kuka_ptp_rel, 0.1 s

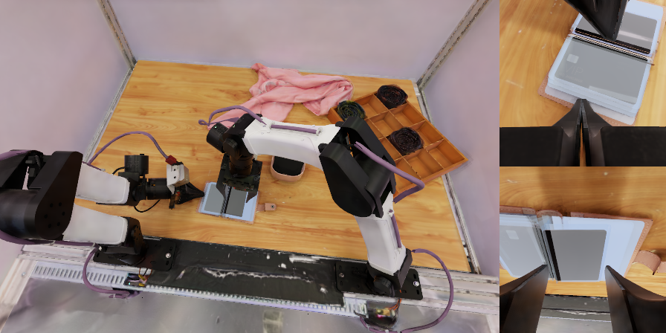R joints 59 125 95 -56 -2 62, 181 67 36, 0 8 -100, -6 -99 -8, 57. L joints 4 79 6 16 66 57, 182 173 21, 28 -90 -33, -96 -29 -2, 0. Camera -116 -3 714, 50 5 -86, 11 -99 0

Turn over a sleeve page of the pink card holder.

R: PTP_REL {A1 -0.05, A2 0.06, A3 0.04, A4 -0.01, A5 0.00, A6 -0.05}
R: GRIP(56.2)
L: PTP_REL {A1 0.01, A2 -0.03, A3 -0.20, A4 0.43, A5 0.02, A6 0.02}
